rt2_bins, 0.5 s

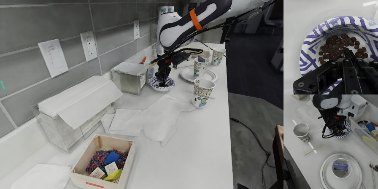R 680 -150 29, -1 1 -100, 12 99 1, 4. Camera 402 504 413, 45 -71 -54, -85 -53 -1

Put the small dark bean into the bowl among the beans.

0 128 128 128 128 128 128 255
